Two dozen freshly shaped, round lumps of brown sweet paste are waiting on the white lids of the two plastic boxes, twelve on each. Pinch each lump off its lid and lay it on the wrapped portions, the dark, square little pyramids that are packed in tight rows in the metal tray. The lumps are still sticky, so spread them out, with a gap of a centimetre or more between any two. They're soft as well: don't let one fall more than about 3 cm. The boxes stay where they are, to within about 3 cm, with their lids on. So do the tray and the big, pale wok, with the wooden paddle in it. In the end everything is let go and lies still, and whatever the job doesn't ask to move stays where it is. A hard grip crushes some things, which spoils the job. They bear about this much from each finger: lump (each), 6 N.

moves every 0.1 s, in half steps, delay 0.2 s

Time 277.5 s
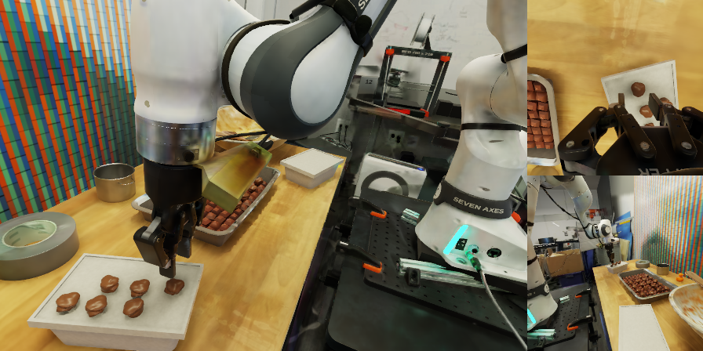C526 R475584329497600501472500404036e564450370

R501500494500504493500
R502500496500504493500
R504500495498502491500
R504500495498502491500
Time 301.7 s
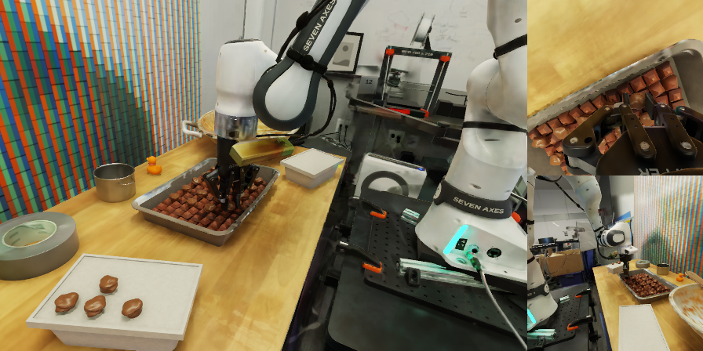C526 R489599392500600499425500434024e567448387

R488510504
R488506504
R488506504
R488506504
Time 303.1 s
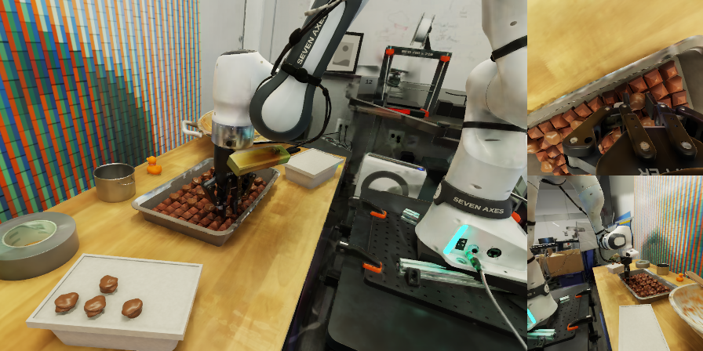C526 R488603393500600500426500433024e563451387

R502498499
R503498498
R503498500
R503498500
R503498500
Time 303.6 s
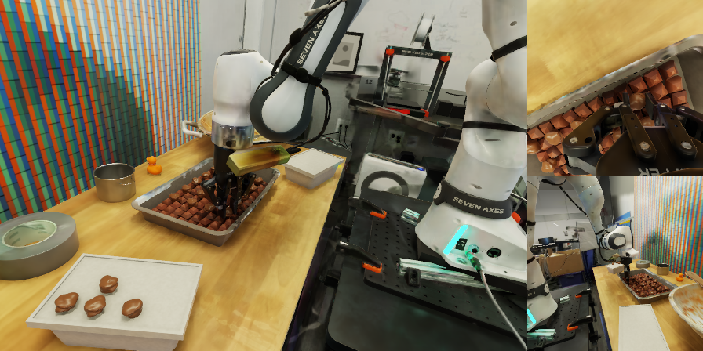C526 R488603393500600500425500433024e563451387

R503498500
R503498500
R503498500
R503498500
R503498500500500500513
R503498500500500500513
R503498500500500500511
R503498500
R503498500
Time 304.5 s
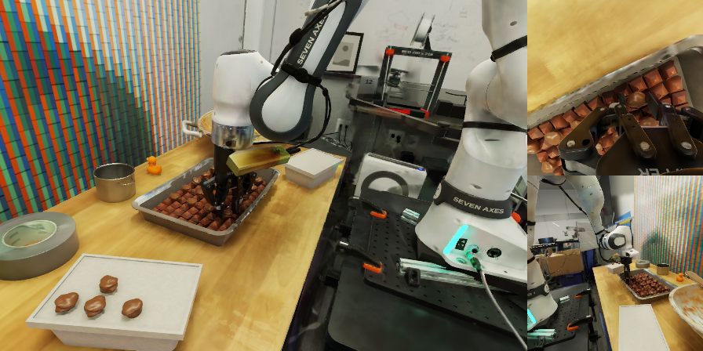C526 R488603393500600500425500433036e563451387

R503498500
R503498500
R503498500
R503498500
R503498500
hold
R506478498
R509460498
R503420480500492500500
R497386460499482498500
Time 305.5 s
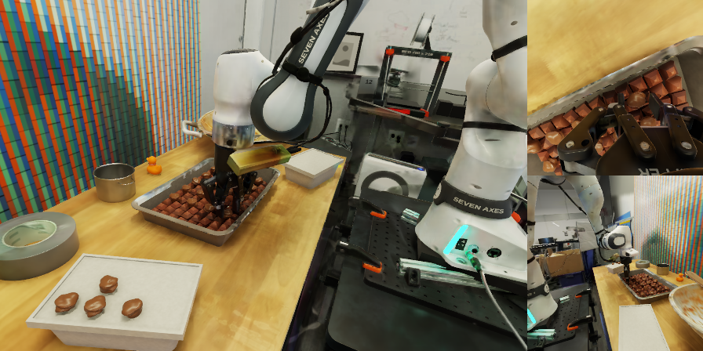C526 R488602393500600500425500433037e565450386

R475390409499464498500
R458408367499448498500
R447446335499436498500
R439480321499430498500
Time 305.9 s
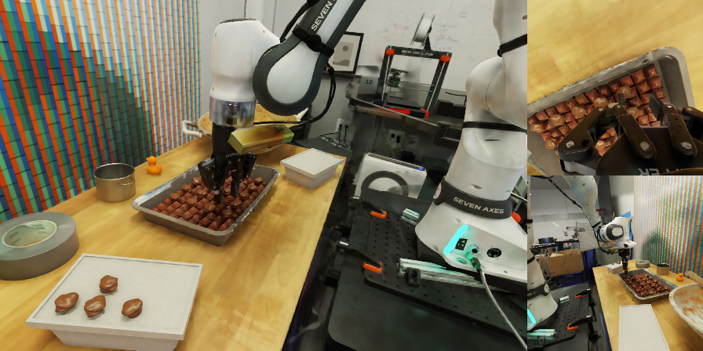C526 R486588386499600501432500427037e572445384

R435502319498426497500
R429514321499426496500
R423522323499426496500
R418524324499426496500
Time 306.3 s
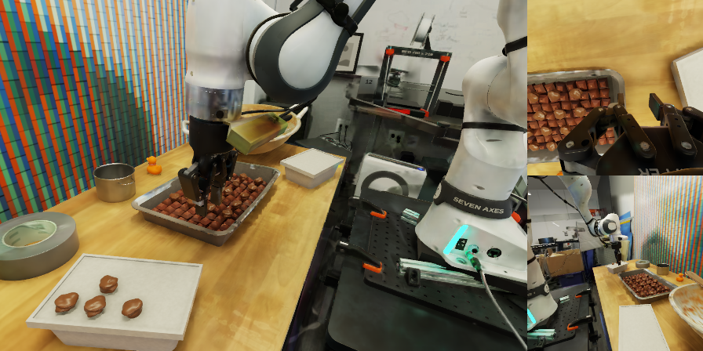C526 R480581360498600501460501408037e573444378

R421526334496426495500
R425524346496428495500
R434524372496442495500
R440524393496454495500
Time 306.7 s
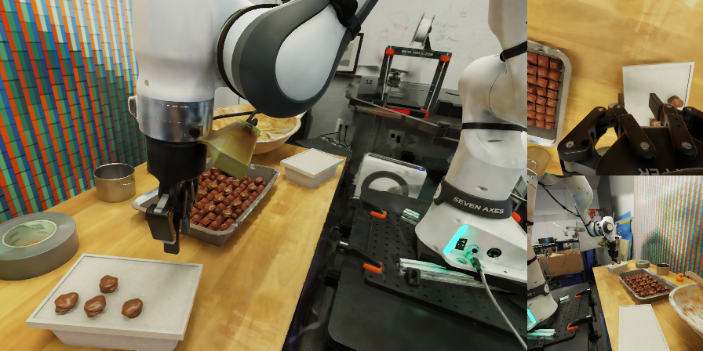C526 R473581335498600502496502400037e565449372

R453522420496470495500
R460522440496482495500
R470520463498490497500
R476518475499492496500
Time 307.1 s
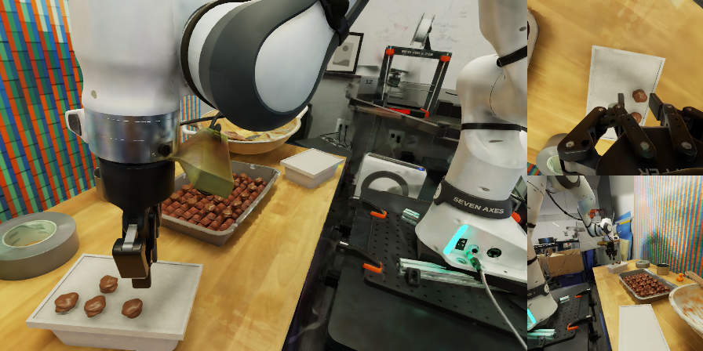C526 R467582321498600501517501401037e558455369

R483516480499494496500
R485516484498494497500
R487516482498496497500
R488516484498496497500
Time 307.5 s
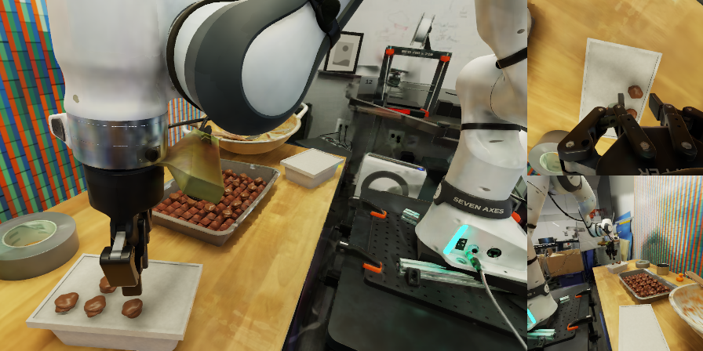C526 R465582319499600502519502402037e556457368

R489514486
R492512489
R494506492
R499500496
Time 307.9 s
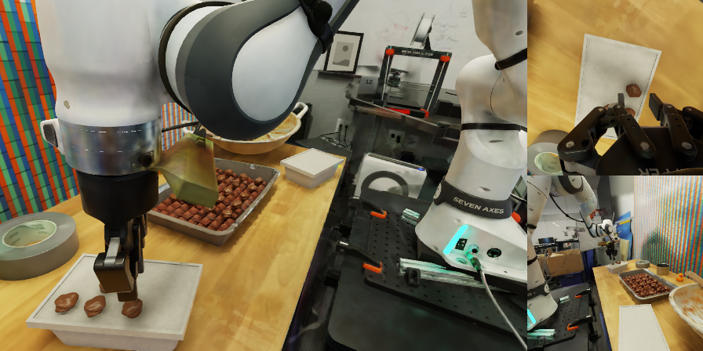C526 R464583318499600501520501402037e555459368

R502496499
R504494499
R506496501
R506496501
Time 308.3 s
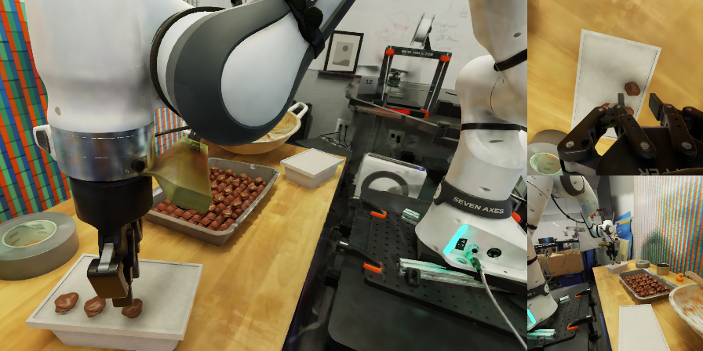C526 R463584317500600501521501402037e554460367

R504496502
R504496502
R504496502
R504496502
R504496502
R504496502
R504496502
R504498502
R504500502
R504502502
